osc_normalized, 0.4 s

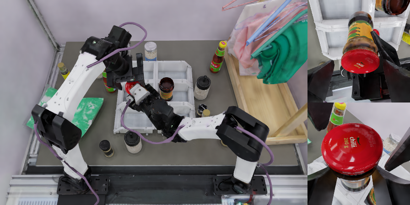R 330 86 193, 82 56 -5, 54 -75 39, 57. L 324 108 247, 31 -24 -92, 0 -97 25, 86. Camera -166 7 969, 49 2 -87, 0 -100 -2

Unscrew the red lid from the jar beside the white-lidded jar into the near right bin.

[-0.001, 0.001, 0.011, 0.014, -0.003, 0.005, 0.62, 0.001, -0.001, -0.001, 0.007, 0.005, 0.004, 0.21]
